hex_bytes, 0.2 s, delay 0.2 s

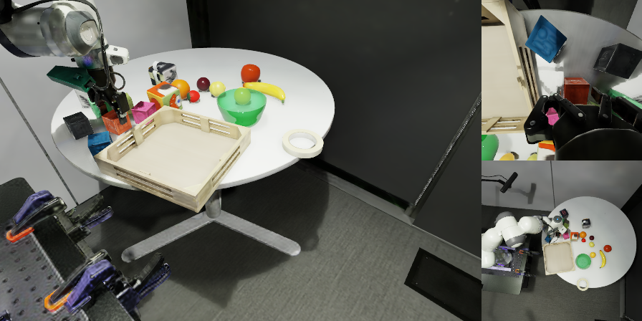R -389 442 711, -3 100 0, -86 -2 50, 77. Camera 483, -1 65 76, 100 1 0

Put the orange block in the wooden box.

8038028048008008001DB
